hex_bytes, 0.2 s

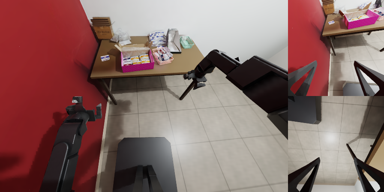R 367 502 400, 0 100 1, -15 -1 99, 90. L -290 443 193, -13 52 85, 99 15 6, 99. Base. Camera 637, 1 87 50, 100 -2 0

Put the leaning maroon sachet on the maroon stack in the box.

8008008008008008001B580080080080080080002B8807FB80D
